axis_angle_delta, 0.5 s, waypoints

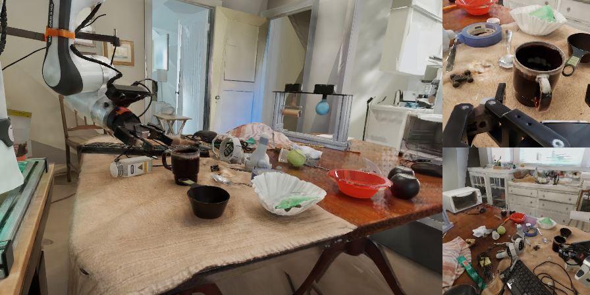R 373 9 88, 62 -70 -35, -74 -67 1, 88. Camera 199 -655 243, 46 86 -22, 89 -45 6

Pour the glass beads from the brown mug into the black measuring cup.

position: 4.1 -4.7 -1.9; rotation: 0.10 -0.77 0.63 0.2
